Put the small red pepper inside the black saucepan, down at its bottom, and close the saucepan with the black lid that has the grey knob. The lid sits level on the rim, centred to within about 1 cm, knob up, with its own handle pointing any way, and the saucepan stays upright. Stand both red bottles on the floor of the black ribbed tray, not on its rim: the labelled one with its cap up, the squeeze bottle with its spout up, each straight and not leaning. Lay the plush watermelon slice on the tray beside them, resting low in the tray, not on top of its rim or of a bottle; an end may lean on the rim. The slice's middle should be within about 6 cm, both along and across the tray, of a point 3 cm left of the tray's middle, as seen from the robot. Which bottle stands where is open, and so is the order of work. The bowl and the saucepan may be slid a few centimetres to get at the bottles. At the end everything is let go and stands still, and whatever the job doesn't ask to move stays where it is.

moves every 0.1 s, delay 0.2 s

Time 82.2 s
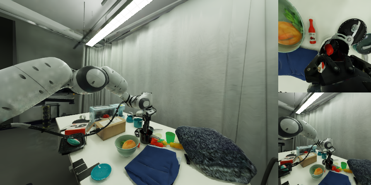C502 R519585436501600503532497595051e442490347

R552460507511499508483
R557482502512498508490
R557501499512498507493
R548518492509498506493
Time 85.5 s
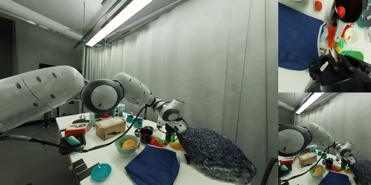C502 R553598412487595527532478592021e463504333

R502499502
R501499502
hold
hold
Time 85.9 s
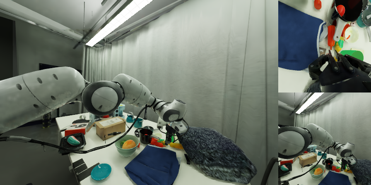C502 R554598413488595528532477592021e463505333

R498500499
R498500499
R498500499
R498500499
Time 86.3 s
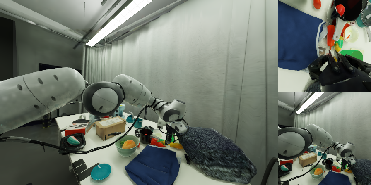C502 R554599413487595528532477592021e463507333

R498500499
R498500499
R496510501
R495519504
R495522505
R497522506
R500519507
R503514507
R504511507
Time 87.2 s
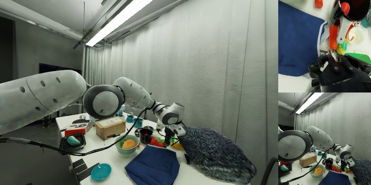C502 R551605414485595527532479593021e464509334

R504509505
R505508504
R505505504
R506502504
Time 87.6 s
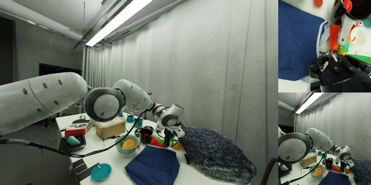C502 R551607415485595527532479593021e464510334

R506501504501501497480
R506501504501501497480
R504501503500501498483
R502501502500500499493
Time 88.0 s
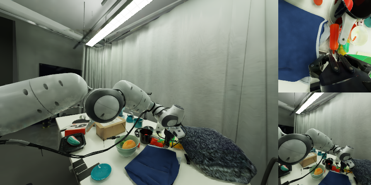C502 R552607415486595527532478592006e464511334

R501501501500500499495
R501502500500501500495
R501502499500500500495
R500502499
